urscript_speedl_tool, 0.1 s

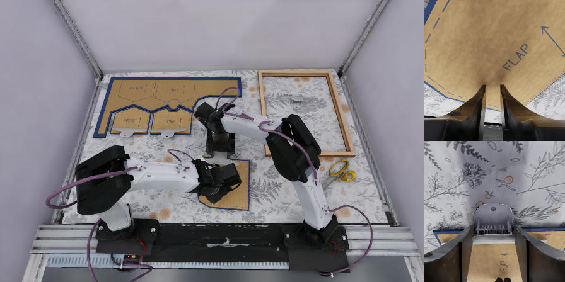R 14 835 413, 3 99 16, 100 -2 -8, 51. L 11 831 256, 9 95 31, 78 -26 57, 15. Camera 855, -2 87 49, 100 2 0

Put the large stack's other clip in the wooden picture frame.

speedl(in_tool([0.080, -0.005, 0.000, 0.00, 0.00, 0.00]), a=5) # right
rq_move(227) # right
speedl(in_tool([0.003, -0.005, -0.008, -0.13, 0.01, -0.06]), a=5) # left
rq_move(208) # left
